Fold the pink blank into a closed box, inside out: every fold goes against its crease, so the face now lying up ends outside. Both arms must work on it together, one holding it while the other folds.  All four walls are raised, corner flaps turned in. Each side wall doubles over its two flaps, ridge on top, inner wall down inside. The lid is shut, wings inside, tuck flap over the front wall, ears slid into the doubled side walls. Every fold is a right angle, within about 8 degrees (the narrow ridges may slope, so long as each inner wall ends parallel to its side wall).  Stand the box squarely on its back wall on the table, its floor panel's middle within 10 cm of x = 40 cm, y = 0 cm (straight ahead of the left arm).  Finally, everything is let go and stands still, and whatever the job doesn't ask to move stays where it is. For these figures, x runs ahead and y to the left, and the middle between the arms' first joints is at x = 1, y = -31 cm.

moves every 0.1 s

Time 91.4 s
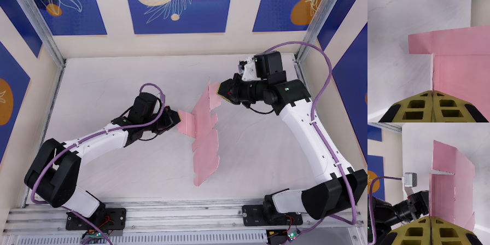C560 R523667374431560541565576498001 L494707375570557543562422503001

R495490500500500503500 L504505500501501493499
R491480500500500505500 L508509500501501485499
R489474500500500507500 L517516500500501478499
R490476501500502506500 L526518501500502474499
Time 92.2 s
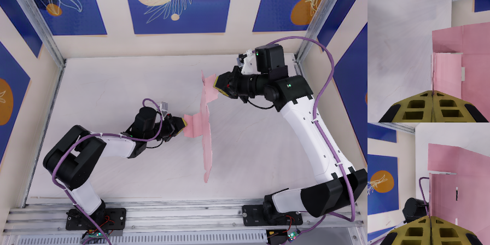C560 R520659375426553541558582499001 L500717375582537544540408503001

R498499499 L520507501500501490499
R498500499 L516507501500500493499
L514507500500500494499
L512507500499500495499
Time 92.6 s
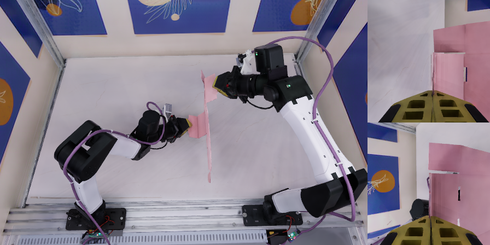C560 R519659374425553540557582499001 L505718375585531544533406502001

L512509500499500496499
L511510501499499496499
L511510501499499497499
L509508501
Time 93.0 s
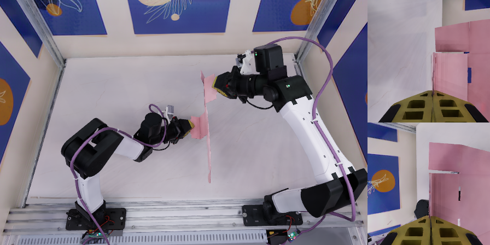C560 R519659374425553540557582498001 L507720375586528543530405502001

L507506501
R502500501 L505505502
R502500501 L505505502
R502500501 L505506502
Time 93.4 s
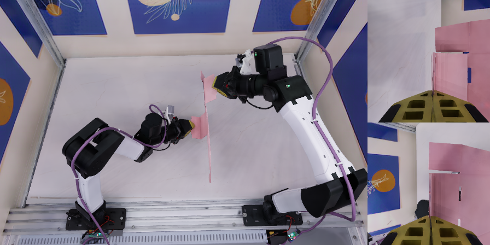C560 R519659374425553540557582499001 L507719375586527543529404502001

R502501501 L505506502
R502501501 L504505502
R502501501 L503502502
L502500502
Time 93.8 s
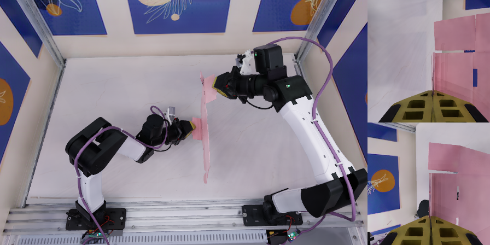C560 R519659374425553540557582498001 L508721375586528543530404502001

L501500502
hold
hold
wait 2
L500499501500500499525
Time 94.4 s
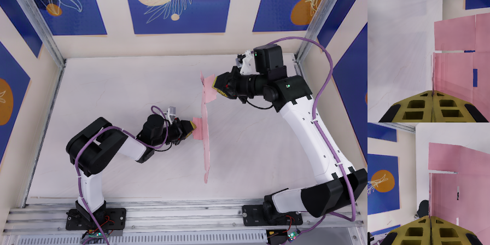C560 R519659374425553540557582498001 L508721375586527543529404502001

L500499501500500499525
L499500501500500500518
L499503500
L498504500
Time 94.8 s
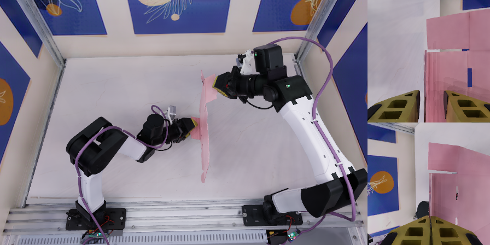C560 R519659374426554541558581498001 L509720375586526544528404501025

L498504499
L498504499
L494510497
L489517495
L492526495
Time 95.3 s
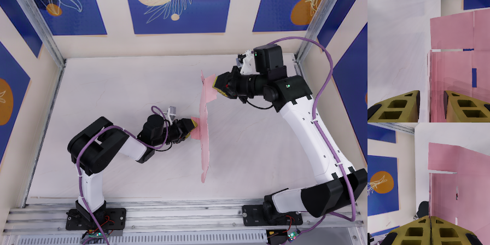C560 R519659374426554541558581498001 L508722375586526543529404501025

L495531494
L504527496499500500495
L511519496500500499495
L519505498502500498485
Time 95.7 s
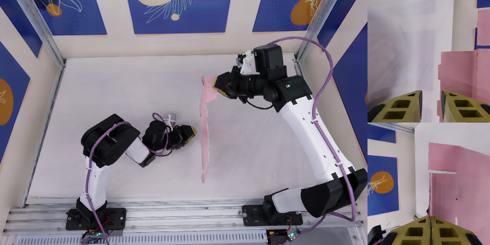C560 R519659374426554541558581498001 L509733374586530542531405505018

L527493500503500498488
L530485502503499497484
L528485503502498498491
L517495502
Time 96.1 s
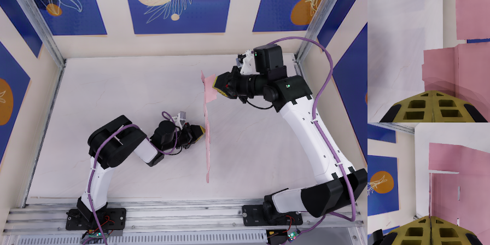C560 R519659374426554541558582498001 L519727374588524542526404499000

L506503501498498502500
L484508500496499503500
L468507500496500502500
L468506497496501502500
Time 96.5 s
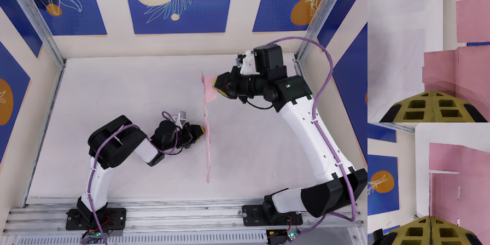C560 R519659374426553540558582498001 L516729374587526543528404502000

L467489497497503500500
L475465495500507496500
L484449492501509494500
L491446492500509495500
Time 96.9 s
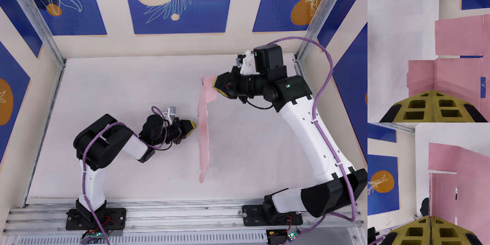C560 R519659374426553540558582498001 L509720377588522542524403501000

L497465488498508499500
R499499500 L501471488495509501500
R498499500501500499500 L504469492494510501500
R492501500501500495500 L518472495495510500500
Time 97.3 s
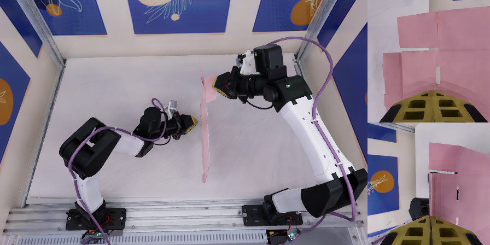C560 R519659374426553540558582498001 L510710375591521535522402500000

R486503501501501491500 L530478496496510500500
R487503502501501491500 L527491493496508501500
R490512505499502488500 L530504490494507503500
R494522506498504485500 L530515489493507504500
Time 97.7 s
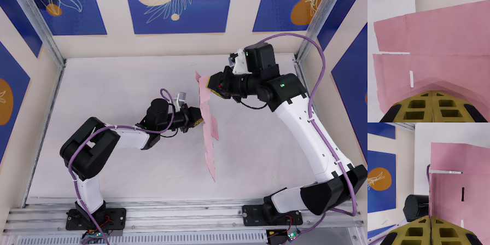C560 R514658373428556540562578501001 L519703376594518529519402497000

R493526505498504484500 L529516493493505504500
R496520504499503487500 L520512495494504503500
R500519505499503488500 L515509496495502503500
R502519506500503488500 L512509498496501503500
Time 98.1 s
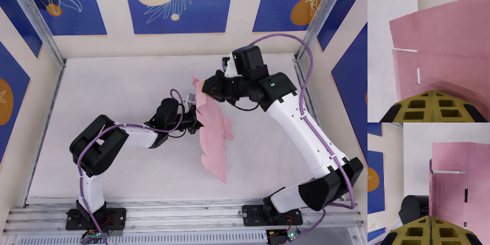C560 R511663373433563540569573500001 L526705375595519525520402499000

R500520505500502488500 L513510498497501503500
R500521504500502488500 L512511497497501503500
R501520504500502489500 L510511497497501503500
R502521504499502490500 L509510498497500503500
